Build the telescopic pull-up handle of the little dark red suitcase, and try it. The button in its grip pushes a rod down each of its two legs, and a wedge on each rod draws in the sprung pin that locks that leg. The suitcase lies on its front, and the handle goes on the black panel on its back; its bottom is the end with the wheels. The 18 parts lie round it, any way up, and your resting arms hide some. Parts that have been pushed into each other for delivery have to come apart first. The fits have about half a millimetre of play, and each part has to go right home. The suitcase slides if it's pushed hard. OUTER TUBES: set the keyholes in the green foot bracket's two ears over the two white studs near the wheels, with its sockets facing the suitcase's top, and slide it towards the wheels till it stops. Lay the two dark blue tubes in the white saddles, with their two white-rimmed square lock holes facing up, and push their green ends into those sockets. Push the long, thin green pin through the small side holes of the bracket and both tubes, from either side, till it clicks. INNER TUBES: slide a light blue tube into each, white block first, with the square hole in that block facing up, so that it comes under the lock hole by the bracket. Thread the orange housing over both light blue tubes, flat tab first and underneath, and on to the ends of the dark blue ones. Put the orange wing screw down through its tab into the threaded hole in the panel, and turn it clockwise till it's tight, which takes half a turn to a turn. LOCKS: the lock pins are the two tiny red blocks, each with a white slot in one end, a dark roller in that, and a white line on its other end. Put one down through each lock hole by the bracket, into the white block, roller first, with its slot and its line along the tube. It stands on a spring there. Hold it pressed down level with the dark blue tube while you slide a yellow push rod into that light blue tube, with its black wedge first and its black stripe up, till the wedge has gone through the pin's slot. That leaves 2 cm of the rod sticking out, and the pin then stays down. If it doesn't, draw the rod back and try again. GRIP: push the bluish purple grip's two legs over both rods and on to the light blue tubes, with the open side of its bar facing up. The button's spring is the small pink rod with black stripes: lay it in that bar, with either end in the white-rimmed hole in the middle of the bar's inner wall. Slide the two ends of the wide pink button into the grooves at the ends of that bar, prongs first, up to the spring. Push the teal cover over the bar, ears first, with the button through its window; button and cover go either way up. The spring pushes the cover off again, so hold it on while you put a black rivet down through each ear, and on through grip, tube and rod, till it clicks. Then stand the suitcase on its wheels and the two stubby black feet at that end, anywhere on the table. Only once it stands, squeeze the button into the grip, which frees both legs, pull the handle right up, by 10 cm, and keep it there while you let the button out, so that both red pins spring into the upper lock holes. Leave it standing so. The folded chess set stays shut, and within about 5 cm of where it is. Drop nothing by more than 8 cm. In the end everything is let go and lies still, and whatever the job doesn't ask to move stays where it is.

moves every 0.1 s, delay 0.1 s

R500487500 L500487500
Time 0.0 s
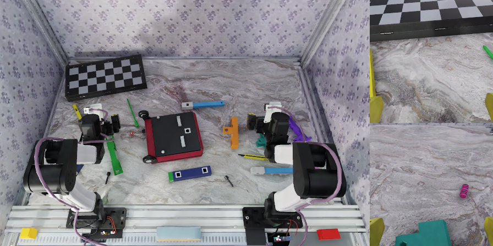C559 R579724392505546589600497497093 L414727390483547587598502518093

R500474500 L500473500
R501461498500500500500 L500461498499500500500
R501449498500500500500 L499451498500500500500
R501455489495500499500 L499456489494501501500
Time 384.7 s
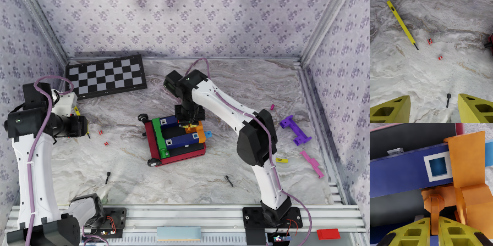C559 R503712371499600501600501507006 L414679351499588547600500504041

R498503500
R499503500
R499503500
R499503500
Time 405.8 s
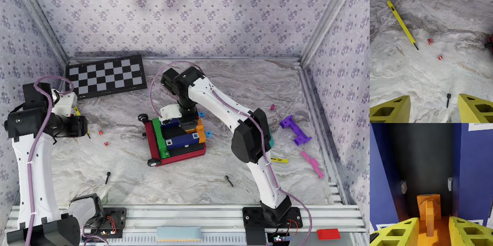C559 R502713373500600499479501598027 L414679351499588547600500504041

R500495500
R500495500
R500495500
R500496500
R500496500
R500496500
R500496500
R500497500
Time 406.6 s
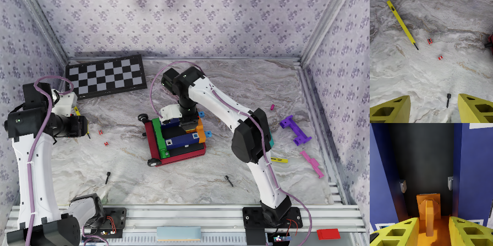C559 R502712374500600499479501598027 L414679351499588547600500504041

R500498500
hold
R500500500500500500473
R500500500500500500473
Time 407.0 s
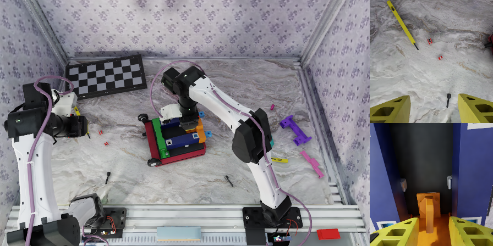C559 R502712374500600500479500598010 L414679351499588547600500504041

R500500500500500500490
R500500500500500500495
R500500500500500500495
R500500500500500500495
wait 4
R504504497499508499495
R508507494498516498495
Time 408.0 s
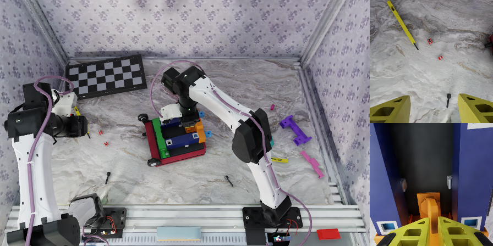C559 R502712374500600500479500598006 L414679351499588547600500504041

R507507494498529498495
R507508494497540498495
R506508493496549497495
R505508492496555497495
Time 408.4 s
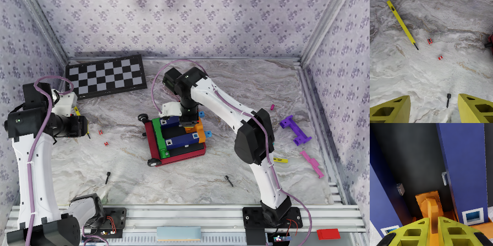C559 R502712374498600502503498600006 L414679351499588547600500504041

R504508492496559497495
R504508492496562497495
R503508492496562498495
R502508491496561498495
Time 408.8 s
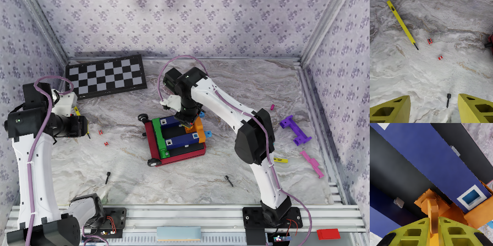C559 R503712374500600503559498580006 L414679351499588547600500504041

R501508492496556498495
R501509492496552499495
R500508493496545499495
R499509493496539499495
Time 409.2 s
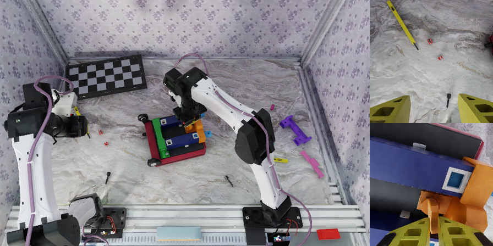C559 R504712374501600503588498547006 L414679351499588547600500504041

R498508493496531499495
R498508494496525499495
R498508494496517499495
R498509495496511499495
